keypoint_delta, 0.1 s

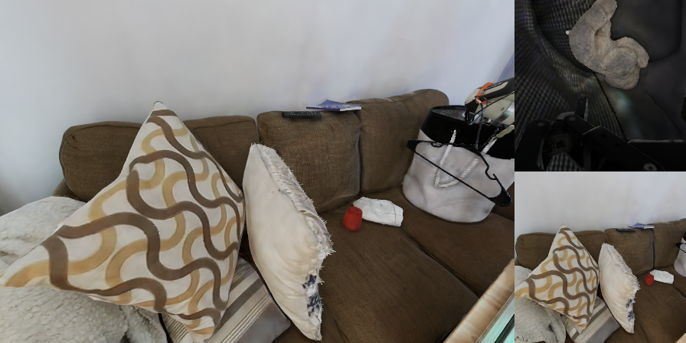R 945 525 961, -14 99 9, -36 3 -93, 88. Camera 791, 3 56 83, 100 -6 0

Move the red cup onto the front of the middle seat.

R499499498502501503499499494
